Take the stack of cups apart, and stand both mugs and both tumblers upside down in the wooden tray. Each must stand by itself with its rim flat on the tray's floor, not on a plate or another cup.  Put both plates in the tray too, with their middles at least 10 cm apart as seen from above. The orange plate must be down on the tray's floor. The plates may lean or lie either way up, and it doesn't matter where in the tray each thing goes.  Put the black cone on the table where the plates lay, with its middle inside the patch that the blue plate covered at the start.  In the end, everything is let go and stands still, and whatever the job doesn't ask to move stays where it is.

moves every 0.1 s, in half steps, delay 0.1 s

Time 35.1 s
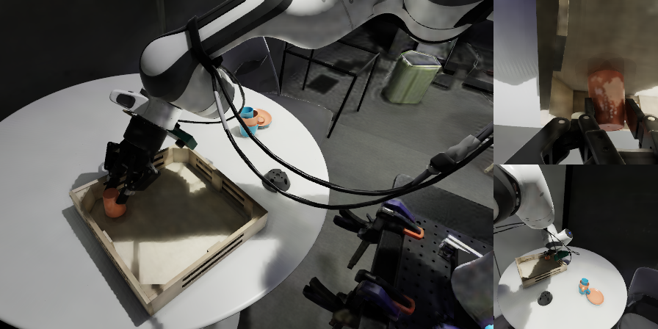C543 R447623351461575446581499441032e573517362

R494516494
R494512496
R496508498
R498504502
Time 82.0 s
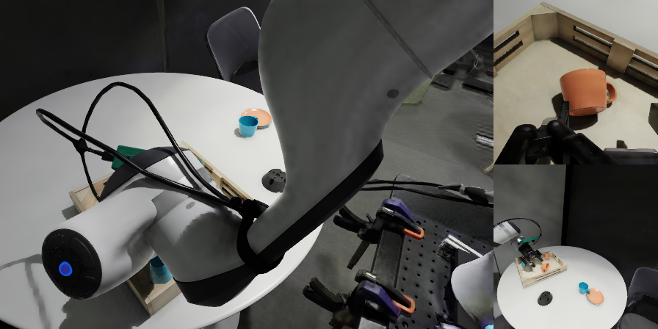C543 R486621351521561576597495477075e559498300

R467486521516500505500
R471488515514500505500
R474494507512500504500
R480498501508500502500
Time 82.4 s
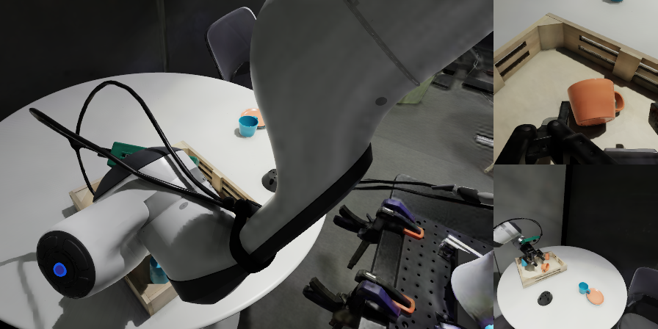C543 R484620354521558579597497476075e558499299

R488500498
R494500498
hold
R502498502
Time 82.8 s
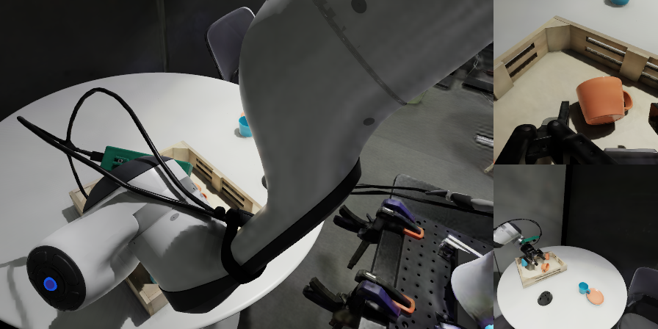C543 R481620353520555581597499476075e556502298

R504498502
R504498500
R504498500
R504500498
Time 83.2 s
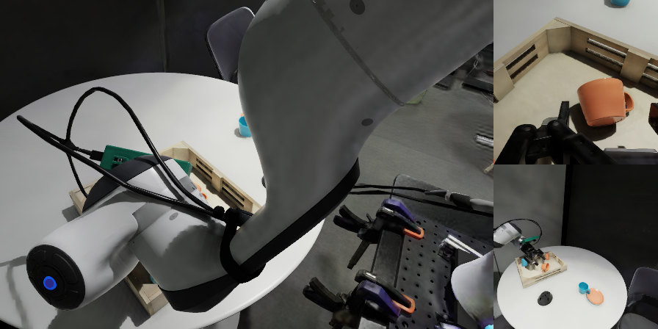C543 R481620354520555581597499476075e556502298

R504500498
R504500498
R504500498
R506508504498494500500
R508518510498488500500
R507526514498484500500
R507530514498484502500
R505526514496486504500
R504520508496490504500
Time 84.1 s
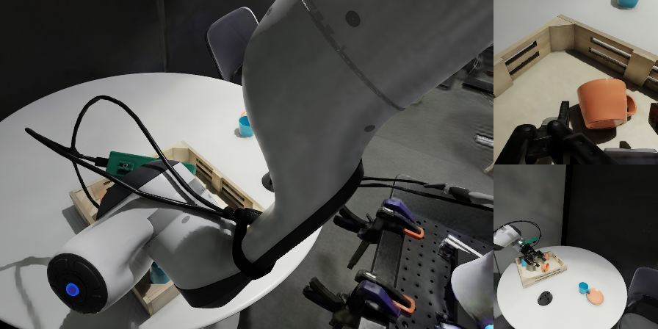C543 R482623356516554583598498482075e556502298

R502518508496490504500
R502518506496488504500
R502520508494488504500
R504520508494488504500
